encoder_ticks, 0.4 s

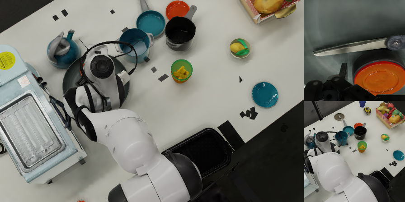R joints -12 53 2 -84 12 157 -28, 784 -124 17, 36 6 -93, -13 99 1, 87. Camera 315 -61 1281, 19 -14 -97, -60 -80 0
1915,2648,2074,1092,2188,3835,1731,87

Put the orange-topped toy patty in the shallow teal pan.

1918,2671,2071,1128,2185,3828,1734,88
